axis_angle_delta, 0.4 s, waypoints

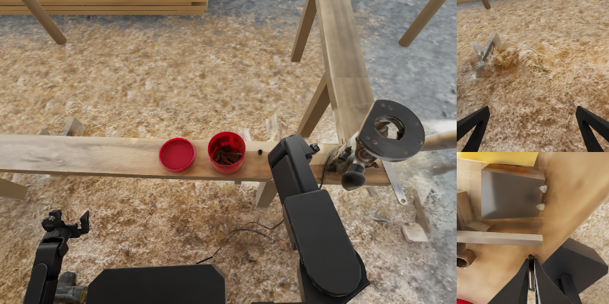R 563 -515 13, -3 7 -100, -89 -46 0, 6. L 508 277 -201, 82 10 -56, 2 -99 -14, 99. Base. Camera 323 -353 732, 41 1 -91, -4 -100 -3

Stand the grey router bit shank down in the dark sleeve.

right position: 0.0 -0.4 0.0; rotation: -0.86 0.40 -0.32 0.7; gripper: 0.0
left position: 0.0 0.0 0.0
base: 0.0 0.0 0.0
